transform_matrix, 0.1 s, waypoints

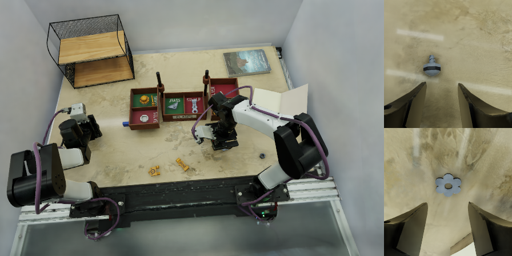R 208 -194 57, -5 17 -98, 98 19 -2, 60. L 325 364 47, 88 13 -46, 16 -99 2, 46. Camera -166 -35 902, 47 -3 -88, -8 -100 -1
right matrix: -0.183 0.982 -0.053 0.208 0.968 0.190 0.165 -0.194 0.172 -0.021 -0.985 0.057; gripper: 0.060
left matrix: 0.447 0.162 0.880 0.325 0.094 -0.987 0.134 0.364 0.890 0.023 -0.456 0.047; gripper: 0.046

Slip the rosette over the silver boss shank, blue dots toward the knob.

right matrix: -0.177 0.983 -0.055 0.208 0.970 0.183 0.158 -0.195 0.165 -0.025 -0.986 0.057
left matrix: 0.402 0.222 0.888 0.330 0.100 -0.975 0.199 0.376 0.910 0.009 -0.414 0.055
